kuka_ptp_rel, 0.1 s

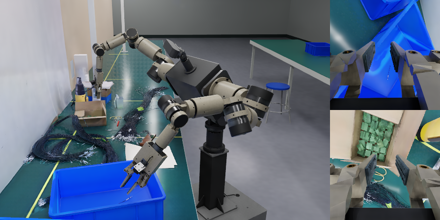R joints 81 37 99 69 -57 61 -2, 501 -682 190, 7 -15 -99, -12 -98 15, 34. L joints -60 60 40 -41 -142 60 -28, 823 475 218, 50 -29 -82, 35 -79 50, 26. Base. Head -21 66. Camera 1218 1367 859, -49 -80 -34, -85 53 0

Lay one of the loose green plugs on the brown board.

R: PTP_REL {A1 -5.67, A2 1.56, A3 4.37, A4 -5.41, A5 0.12, A6 3.46, A7 -5.93}
R: GRIP(34.0)
L: GRIP(26.0)
